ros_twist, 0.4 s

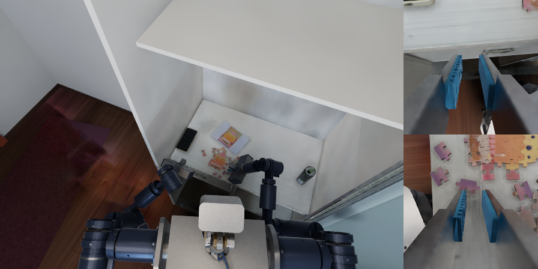R 450 -80 28, 21 45 -87, 90 -44 -1, 16. L 445 169 70, 43 -21 -88, -43 -90 1, 17. Camera -83 37 1326, 51 3 -86, 5 -100 -1

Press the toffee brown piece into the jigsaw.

right_twist: {linear: {x: 0.024, y: 0.081, z: -0.011}, angular: {x: 0.01, y: 0.08, z: -0.01}}
right_gripper: {position: 0.016}
left_twist: {linear: {x: 0.000, y: 0.000, z: 0.000}, angular: {x: 0.00, y: 0.00, z: 0.00}}
left_gripper: {position: 0.016}
